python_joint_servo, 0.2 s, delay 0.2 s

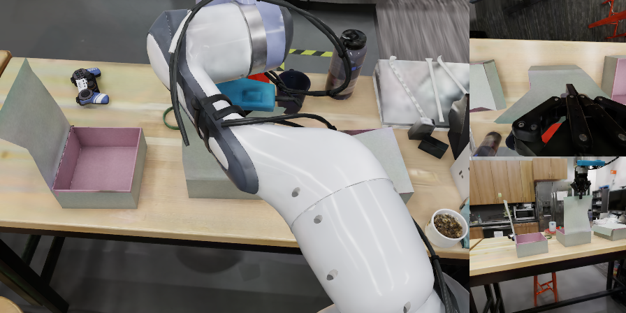R joints -5 -8 7 -93 3 85 23, 501 27 320, -3 3 -100, 36 93 2, 0. Camera 5 175 941, 55 -19 -81, -32 -95 0
arm.servo_j([-0.090, -0.141, 0.116, -1.623, 0.052, 1.480, 0.399])
arm.gripper.move(0.000)

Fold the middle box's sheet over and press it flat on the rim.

arm.servo_j([-0.100, -0.011, 0.113, -1.582, 0.005, 1.596, 0.383])
